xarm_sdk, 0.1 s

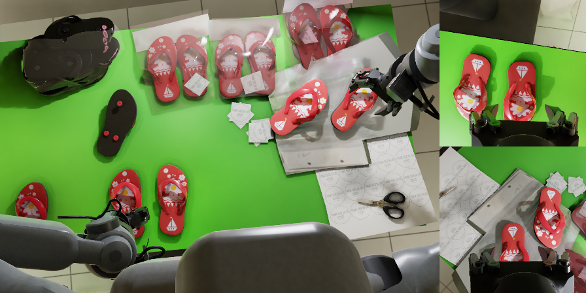R 380 -355 153, -3 19 -98, 70 70 12, 76. L 186 214 96, 25 4 -97, -15 99 0, 81. Camera 114 0 1339, 16 -2 -99, -10 -100 0
right.set_servo_cartesian([380.4, -354.6, 153.3, 173.1, -8.9, 135.9])
right.set_gripper_position(720)
left.set_servo_cartesian([186.2, 214.1, 96.3, 179.9, 14.4, -171.3])
left.set_gripper_position(767)

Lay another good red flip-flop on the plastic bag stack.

right.set_servo_cartesian([380.7, -354.5, 153.4, 173.1, -8.8, 135.9])
right.set_gripper_position(727)
left.set_servo_cartesian([185.9, 213.2, 85.9, 180.3, 14.7, -171.3])
left.set_gripper_position(777)
